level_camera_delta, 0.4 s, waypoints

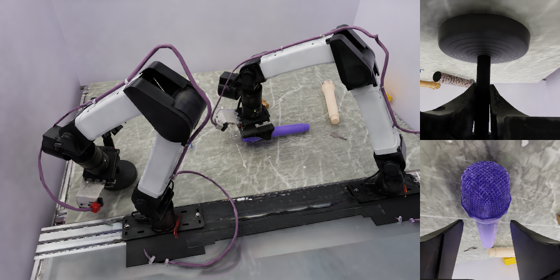R 165 647 804, 10 98 18, -26 -15 95, 63. L -271 623 640, 4 88 48, -100 0 8, 17. Camera 687, 0 65 76, 100 1 0

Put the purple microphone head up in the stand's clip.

R503516501498502498501 L503498504503501499483
